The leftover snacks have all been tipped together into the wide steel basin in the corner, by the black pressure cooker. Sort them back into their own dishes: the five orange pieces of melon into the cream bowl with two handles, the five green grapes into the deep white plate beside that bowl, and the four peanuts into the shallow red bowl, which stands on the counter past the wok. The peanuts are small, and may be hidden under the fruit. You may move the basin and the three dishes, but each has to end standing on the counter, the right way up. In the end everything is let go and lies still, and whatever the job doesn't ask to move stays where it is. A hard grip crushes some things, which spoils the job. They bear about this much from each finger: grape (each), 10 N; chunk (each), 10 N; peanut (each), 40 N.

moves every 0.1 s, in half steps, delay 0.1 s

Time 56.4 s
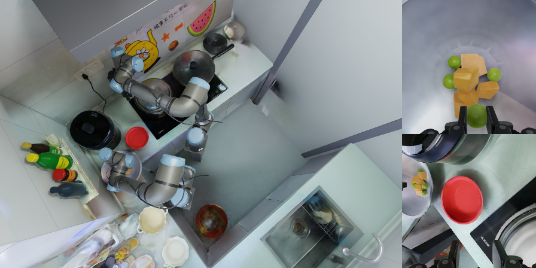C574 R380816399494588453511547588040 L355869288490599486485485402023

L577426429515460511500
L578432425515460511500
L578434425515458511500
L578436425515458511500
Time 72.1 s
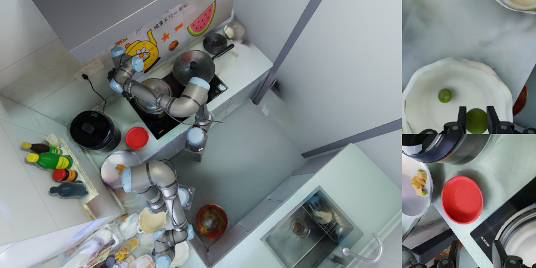C574 R380816399494588453511547587040 L452878159500600500546500589025

L504600489
L501594496
L500566500
L500532500
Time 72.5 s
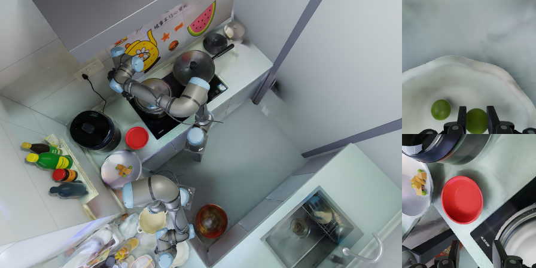C574 R380816399494588453511547587040 L452895158500600500546500589025

L500508500
hold
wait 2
L500500500500500500506
L500500500500500500506
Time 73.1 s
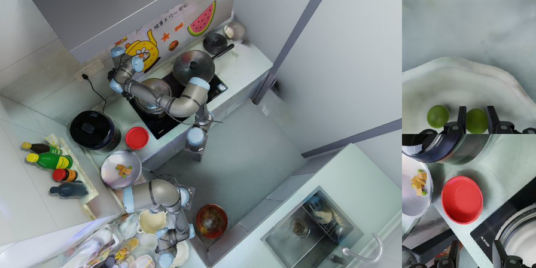C574 R380816399494588453511547587040 L452896158500600500546500589025

L500500500500500500506
hold
L498478502
L495456507
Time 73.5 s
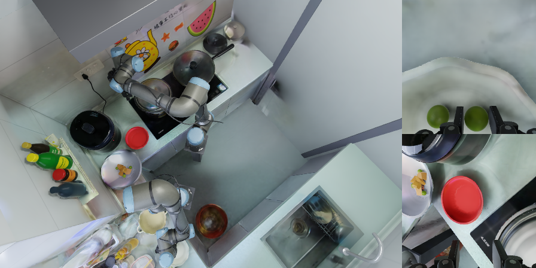C574 R380816399494588453511547587040 L452895158500600501546500589031

L482420524491500496500
L472404541484500491500
L458400562477500486508
L452410573477502488508
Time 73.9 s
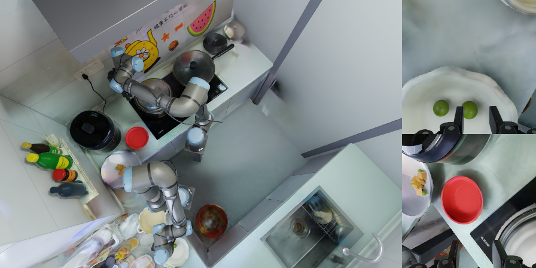C574 R380816399494588453511547587040 L448879165504600492546505589031

L444422583477502488508
L442426585479502488500
L439432588479502488500
L441432590477502488500
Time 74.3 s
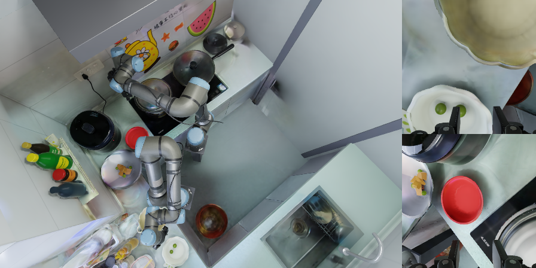C574 R380816399494588453511547587040 L437865181512597479548513587039

L441432590477502488500
L441432590477500488500
L439430588477502488500
L439432588477502488500
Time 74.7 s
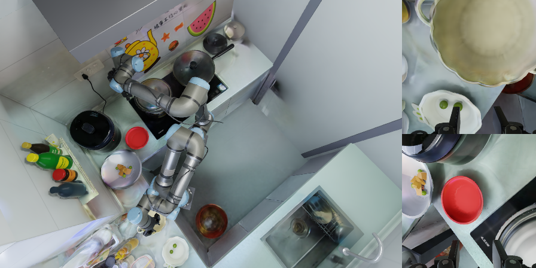C574 R380816399494588453511547587040 L426853197519592464550522584039

L439432588479502488500
L439432588480500490500
L460458555486500493500
L484482522493500497500
